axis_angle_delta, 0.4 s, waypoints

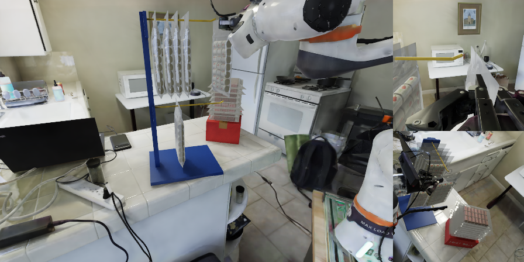R 513 37 511, 73 -68 -1, -68 -73 -3, 5. Camera 264 652 466, 46 -78 -42, -86 -51 0

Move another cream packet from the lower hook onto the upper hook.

position: 1.6 0.3 1.3; rotation: -0.60 0.20 -0.78 2.9; gripper: 0.0
